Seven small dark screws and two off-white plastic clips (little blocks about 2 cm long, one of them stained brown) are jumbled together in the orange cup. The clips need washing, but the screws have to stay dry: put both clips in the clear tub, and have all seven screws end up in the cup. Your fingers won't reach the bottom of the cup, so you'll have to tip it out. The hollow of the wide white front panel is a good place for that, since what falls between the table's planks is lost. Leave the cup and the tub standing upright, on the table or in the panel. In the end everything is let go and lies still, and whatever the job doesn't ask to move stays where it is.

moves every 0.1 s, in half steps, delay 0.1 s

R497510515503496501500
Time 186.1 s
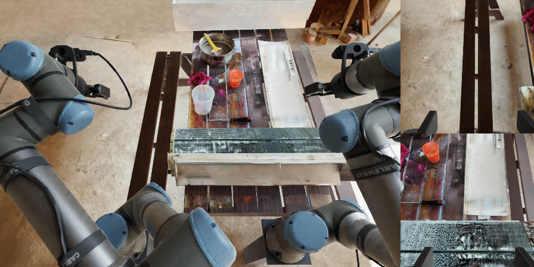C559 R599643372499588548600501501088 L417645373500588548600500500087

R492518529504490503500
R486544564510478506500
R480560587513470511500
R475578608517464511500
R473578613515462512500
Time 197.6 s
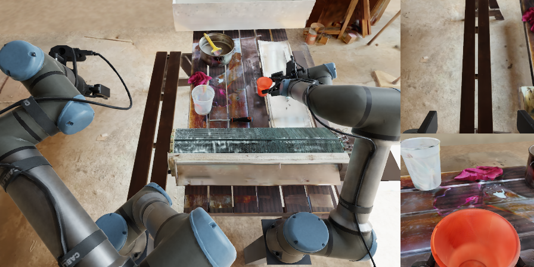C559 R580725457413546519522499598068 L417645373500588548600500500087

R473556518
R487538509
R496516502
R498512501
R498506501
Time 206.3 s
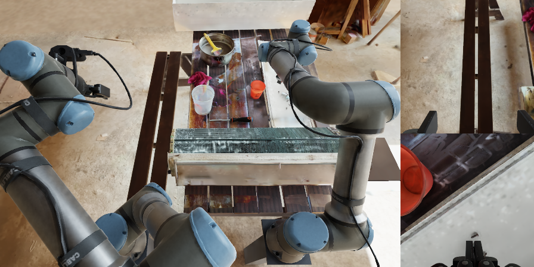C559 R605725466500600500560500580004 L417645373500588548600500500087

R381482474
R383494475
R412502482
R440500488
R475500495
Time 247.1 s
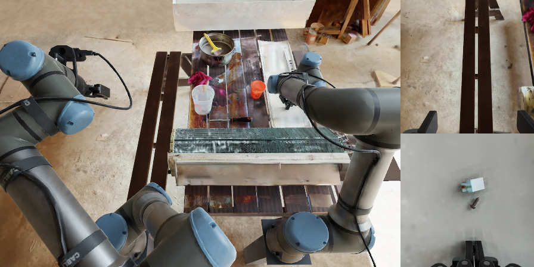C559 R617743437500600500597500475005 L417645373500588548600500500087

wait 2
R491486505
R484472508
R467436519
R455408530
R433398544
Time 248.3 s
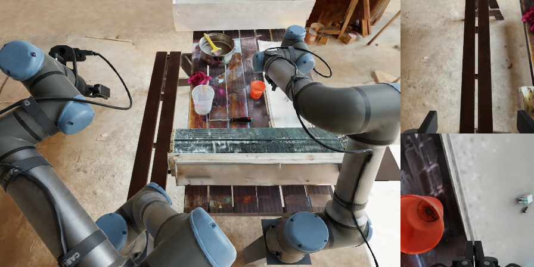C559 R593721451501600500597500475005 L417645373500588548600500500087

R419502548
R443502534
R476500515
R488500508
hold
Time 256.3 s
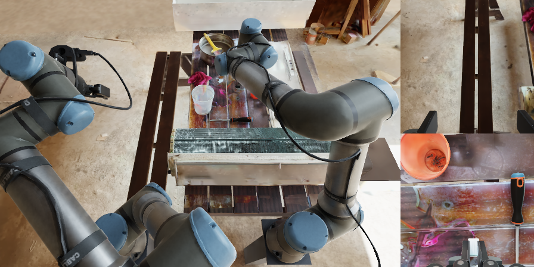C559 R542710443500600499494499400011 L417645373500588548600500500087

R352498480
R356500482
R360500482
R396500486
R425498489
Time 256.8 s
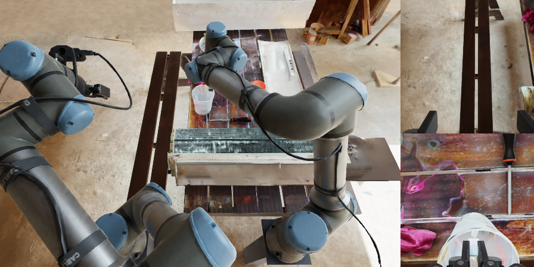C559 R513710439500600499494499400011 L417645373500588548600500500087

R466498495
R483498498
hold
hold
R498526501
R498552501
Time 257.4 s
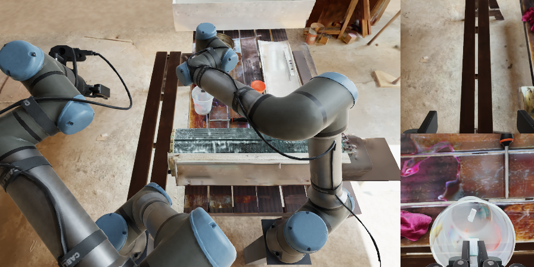C559 R507710438500600500494499400011 L417645373500588548600500500087

R500580500
R500586500
R500572500
R500550500
R500522500500498500514
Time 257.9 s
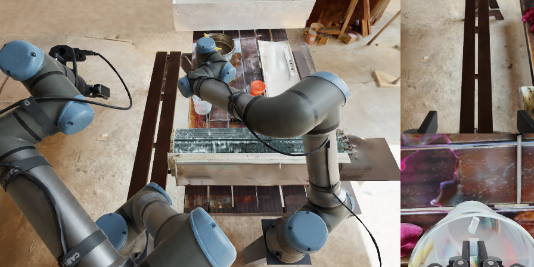C559 R507726438499600500494500400011 L417645373500588548600500500087

R500510500500498500506
R500500500500500500506
hold
hold
hold
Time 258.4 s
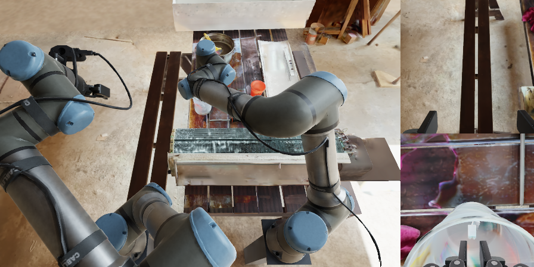C559 R507728438499600500494500400017 L417645373500588548600500500087

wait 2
R500482500
R500464500
R505416502502498499500
R511384503502494499500
R560398507502478499500
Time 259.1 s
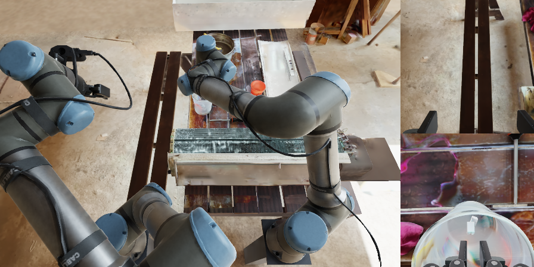C559 R507720438500600499495499400017 L417645373500588548600500500087

R605438511500464500500
R644478513501454502500
R644490513501452502500
R647498514501452502500
R645498515500450500500
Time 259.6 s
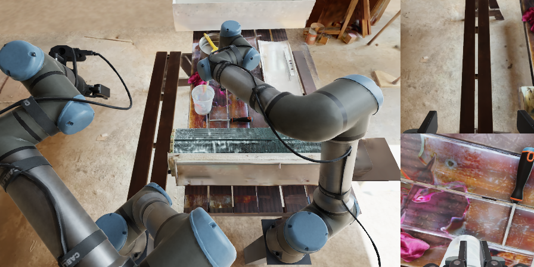C559 R533709440500600500525500403017 L417645373500588548600500500087

R647498514500452500500
R646498512500452500500
R646506512500456500500
R644514513500460500500
R640536513500472500500
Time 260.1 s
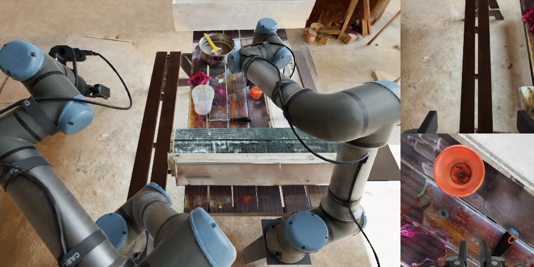C559 R566710444500600500558500419017 L417645373500588548600500500087

R637552513500482500500
R630570512500494500500
R627574511
R623580511
R624580510
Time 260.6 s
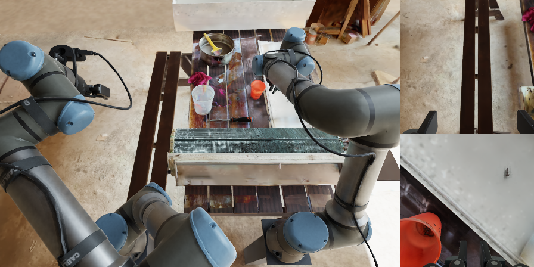C559 R596723446500600500566500425017 L417645373500588548600500500087

R618578511
R613576509
R569554507
R530534505
R501512502
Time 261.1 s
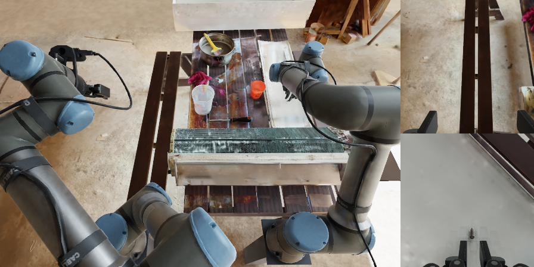C559 R619738448500600500566500425017 L417645373500588548600500500087

R500508500
hold
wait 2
R502506504500490500500
R505514506500482500500
R506516508500482500500
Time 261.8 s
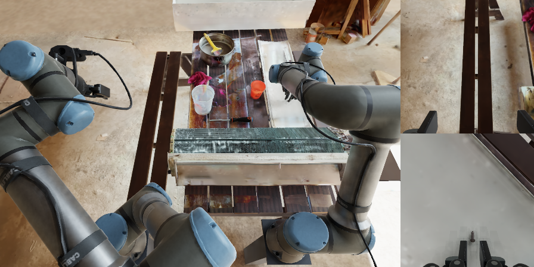C559 R619740448500600500569500427017 L417645373500588548600500500087

R505514506500492500500
R504510503
R503510501
R501506502500500500483
R500506500500500500483
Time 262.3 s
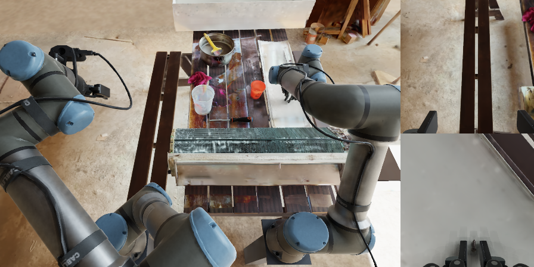C559 R620743449500600500573500431017 L417645373500588548600500500087

R500502500500500500484
hold
hold
hold
R494486501
R486472503
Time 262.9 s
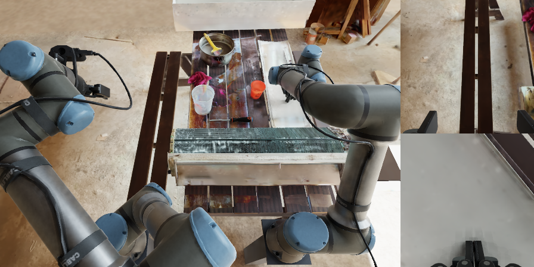C559 R620743449500600500573500431005 L417645373500588548600500500087

R464436509
R449408515
R426398522
R412404525
R392430531
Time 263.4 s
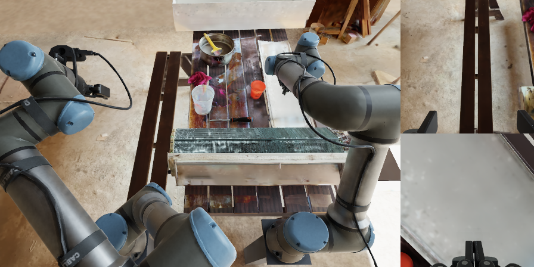C559 R610728451500600499573499431005 L417645373500588548600500500087

R384450533
R380478533
R381494532
R409504524
R435502518
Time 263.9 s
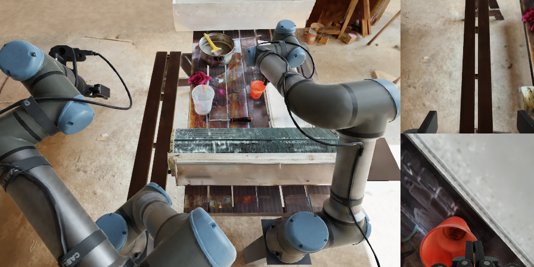C559 R584721458500600500573499431005 L417645373500588548600500500087

R471502508
R484500504
R498500501
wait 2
R498518501
R498540501
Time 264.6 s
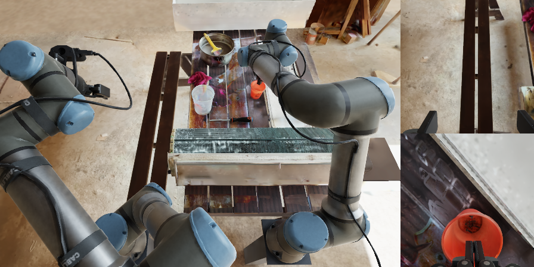C559 R579721460500600500573500431005 L417645373500588548600500500087

R500562500
R499568498
R499554498
R499538498
R500518500500500500514
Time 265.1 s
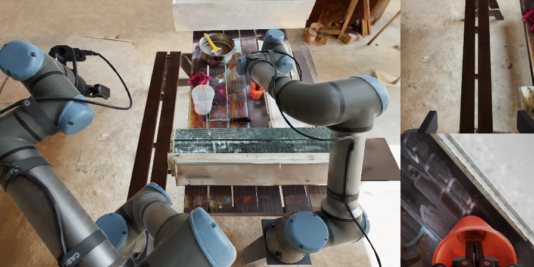C559 R579733460500600500573500431005 L417645373500588548600500500087

R500510500500500500506
R500504500500500500506
R499502498500500500495
hold
hold
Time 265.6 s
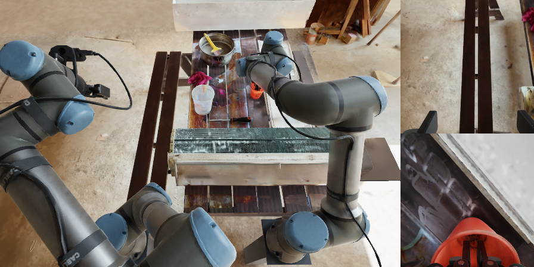C559 R579735460500600500573500431010 L417645373500588548600500500087

hold
hold
R500484500
R500470500
R500432500
R499406503
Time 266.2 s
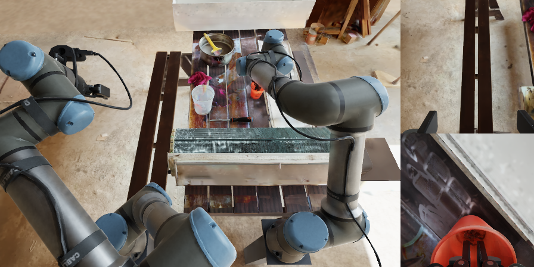C559 R579732460500600500573500431010 L417645373500588548600500500087

R489386492500500500535
R479390481500500500535
R456416455500500500534
R442442440501500502521
R445474441500500500508
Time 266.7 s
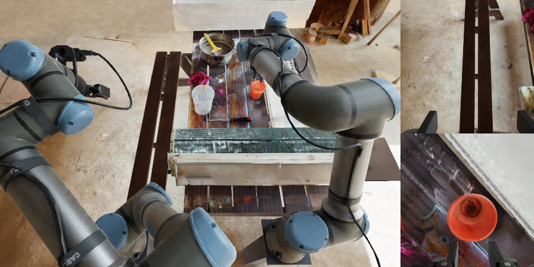C559 R574710455500600500573500431041 L417645373500588548600500500087

R461486459
R484496481
R494498492
hold
hold
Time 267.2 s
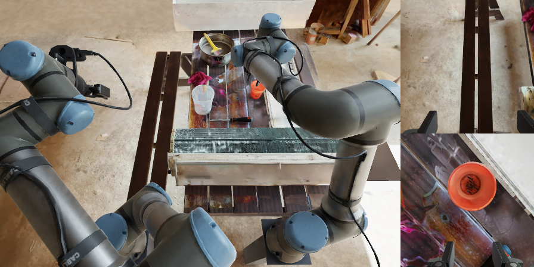C559 R567708448500600500573500431045 L417645373500588548600500500087

hold
hold
hold
hold
hold
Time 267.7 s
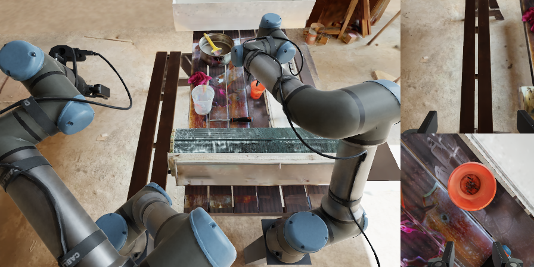C559 R567708448500600500573500431045 L417645373500588548600500500087

hold
hold
hold
hold
hold
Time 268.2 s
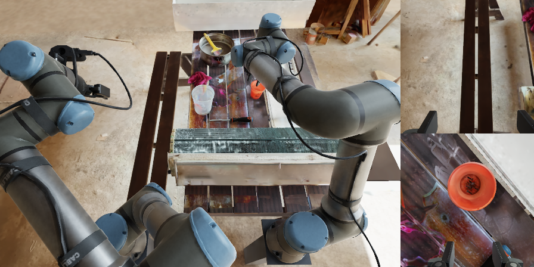C559 R567708448500600500573500431045 L417645373500588548600500500087

done
